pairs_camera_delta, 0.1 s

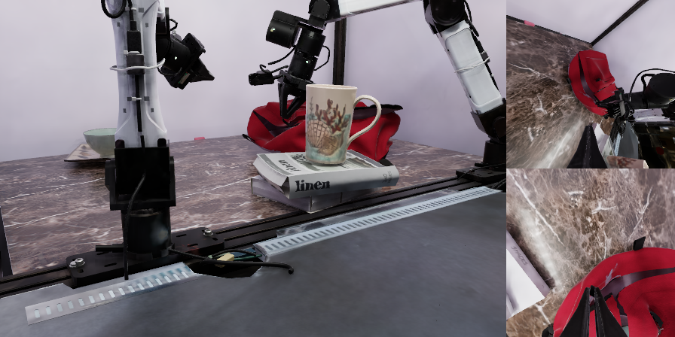R 78 -132 1067, -31 91 29, -23 -37 90, 9. L -98 -205 993, 58 21 78, 65 -70 -29, 0. Camera 269, -1 -97 -25

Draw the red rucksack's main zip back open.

R: position x=-1 y=+5 z=+8 rotation rx=+1.1 ry=+0.5 rz=-1.5 grip=-9 | L: position x=+0 y=+0 z=+0
